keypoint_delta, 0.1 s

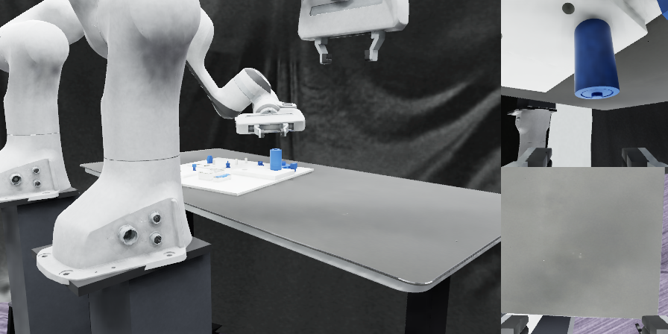R 172 -64 750, 0 100 0, 70 0 -71, 78. L 61 110 1156, 6 35 -94, 100 -5 4, 47. Camera 235, 0 18 98, 100 0 0

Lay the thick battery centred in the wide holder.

R500500500 L512520504504500500495495497
